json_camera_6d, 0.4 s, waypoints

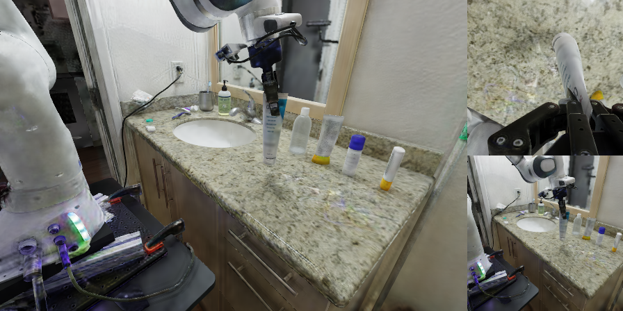R 106 -113 552, 24 88 40, 15 -44 88, 4. Camera 330, 2 -90 -44
{"arm": {"position": [0.106, -0.113, 0.552], "rotation": [-0.960, 0.150, 0.237, 0.149, -0.443, 0.884], "gripper": 0.004}}

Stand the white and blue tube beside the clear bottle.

{"arm": {"position": [0.145, -0.186, 0.702], "rotation": [-0.962, 0.148, 0.228, 0.144, -0.435, 0.889], "gripper": 0.000}}
